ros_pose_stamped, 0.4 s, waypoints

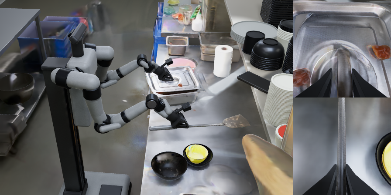R 603 -94 116, 73 17 -66, 21 -98 -1, 13. L 499 385 113, 76 21 -61, 26 -97 -1, 28. Base. Camera 547 -1540 1276, -9 82 -56, 99 11 0
right_pose: {position: {x: 0.6034, y: -0.0937, z: 0.1161}, orientation: {x: -0.906, y: -0.095, z: -0.409, w: 0.050}}
right_gripper: {position: 0.0126}
left_pose: {position: {x: 0.4989, y: 0.3850, z: 0.1133}, orientation: {x: -0.890, y: -0.115, z: -0.437, w: 0.062}}
left_gripper: {position: 0.0282}
base: {forward: 0.0000, left: 0.0000, turn_left: 0.000}

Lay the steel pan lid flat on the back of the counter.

right_pose: {position: {x: 0.5911, y: -0.1048, z: 0.1134}, orientation: {x: -0.909, y: -0.093, z: -0.404, w: 0.041}}
right_gripper: {position: 0.0000}
left_pose: {position: {x: 0.5001, y: 0.3826, z: 0.1132}, orientation: {x: -0.890, y: -0.115, z: -0.437, w: 0.062}}
left_gripper: {position: 0.0000}
base: {forward: 0.0000, left: 0.0000, turn_left: -0.001}
